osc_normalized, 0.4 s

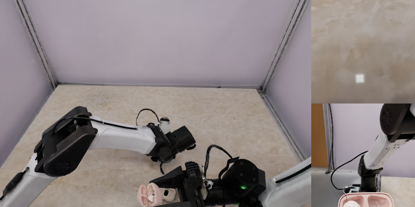R 48 -3 221, -16 97 16, 99 17 -1, 49. L 340 -10 16, 70 8 -71, -3 -99 -13, 31. Camera -146 -6 657, 75 2 -66, 3 -100 0

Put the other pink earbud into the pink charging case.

[0.000, 0.000, 0.000, 0.000, 0.000, 0.000, 0.14, 0.001, -0.001, 0.000, 0.000, 0.000, 0.000, 0.40]
